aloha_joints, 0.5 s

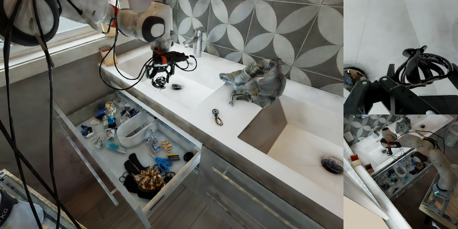R joints 0 50 -9 -70 11 113 -61, 718 -70 -34, -11 5 -99, -77 63 12, 73. Camera 106 -475 434, 63 36 -69, 46 -89 -5
[-0.006, 0.880, -0.157, -1.219, 0.186, 1.966, -1.072, 0.88]

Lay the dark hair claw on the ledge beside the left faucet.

[-0.033, 0.663, -0.174, -1.492, 0.287, 2.205, -0.995, 0.40]
